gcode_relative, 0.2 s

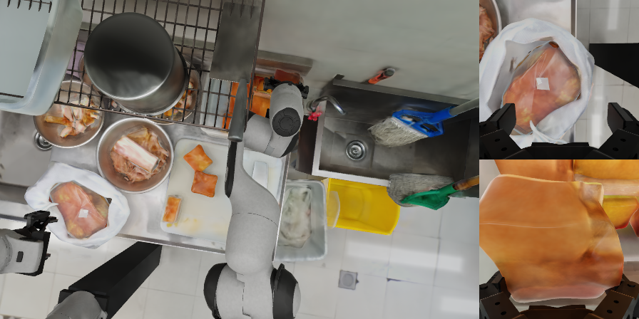R 897 -277 136, 58 -4 -81, 5 100 -1, 80. L 323 297 309, -4 -1 -100, -100 0 4, 85. Camera 562 -169 1118, 6 0 -100, 16 -99 1

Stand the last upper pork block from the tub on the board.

T1 G91 G1 X-0.1 Y0.0 Z-0.8 A0.0 B0.0 C0.0 S79.6
